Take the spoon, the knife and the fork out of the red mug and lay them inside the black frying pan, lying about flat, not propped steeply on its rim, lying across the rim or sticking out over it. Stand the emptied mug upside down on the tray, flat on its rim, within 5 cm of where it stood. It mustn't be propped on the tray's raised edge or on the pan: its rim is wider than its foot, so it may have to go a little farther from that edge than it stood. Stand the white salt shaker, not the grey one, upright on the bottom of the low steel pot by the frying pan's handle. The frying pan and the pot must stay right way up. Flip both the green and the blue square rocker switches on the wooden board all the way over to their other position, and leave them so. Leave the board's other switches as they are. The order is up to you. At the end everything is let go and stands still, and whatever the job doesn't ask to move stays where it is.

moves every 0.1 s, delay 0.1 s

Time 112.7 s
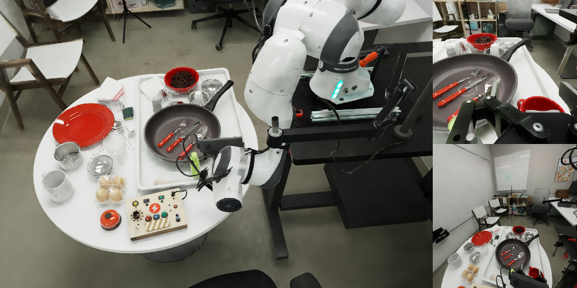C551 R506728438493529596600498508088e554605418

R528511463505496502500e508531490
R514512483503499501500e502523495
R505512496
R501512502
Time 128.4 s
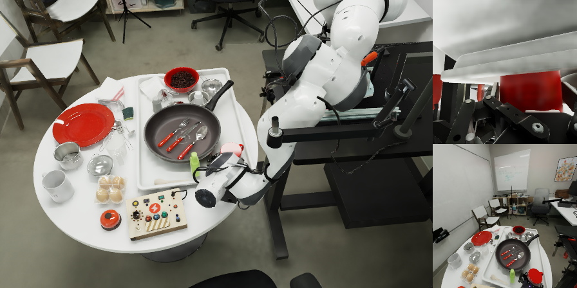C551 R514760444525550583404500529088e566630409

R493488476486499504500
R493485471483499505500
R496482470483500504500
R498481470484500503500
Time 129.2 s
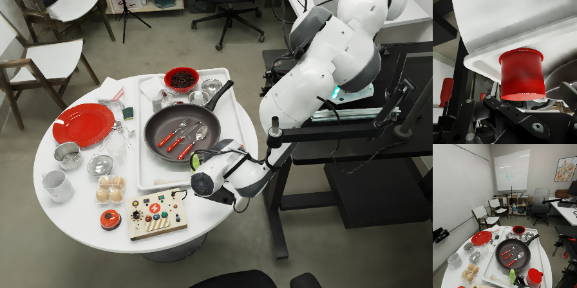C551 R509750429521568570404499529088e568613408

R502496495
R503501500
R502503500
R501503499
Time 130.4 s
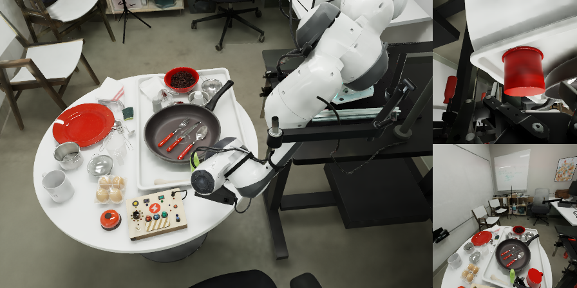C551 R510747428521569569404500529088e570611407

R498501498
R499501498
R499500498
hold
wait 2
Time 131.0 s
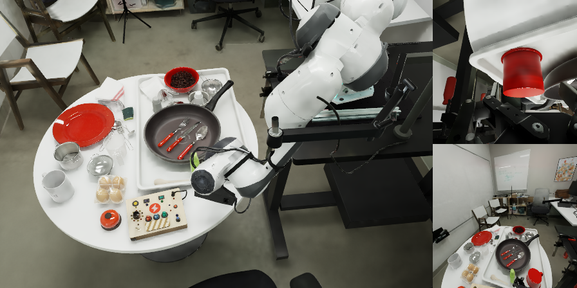C551 R509747427520570569404500528088e570611407

hold
hold
hold
hold
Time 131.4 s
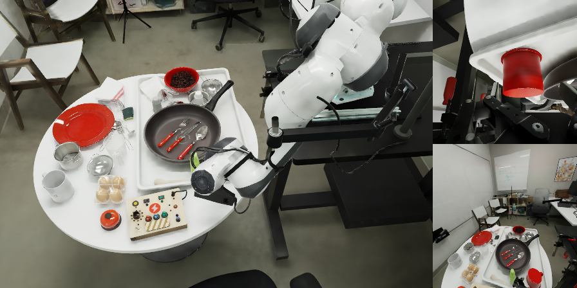C551 R509747427520570569404500528088e570611407

hold
hold
hold
hold
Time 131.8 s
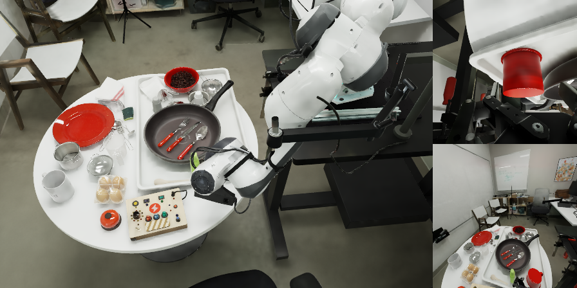C551 R509748427520570569404500528088e570611407

done
